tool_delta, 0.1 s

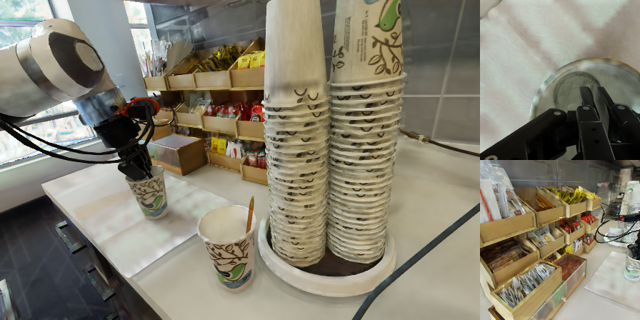R -241 240 490, 24 97 3, 12 0 -99, 10. Camera 329, -5 39 92, 99 12 0

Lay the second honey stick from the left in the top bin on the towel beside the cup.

R502500496500500500499
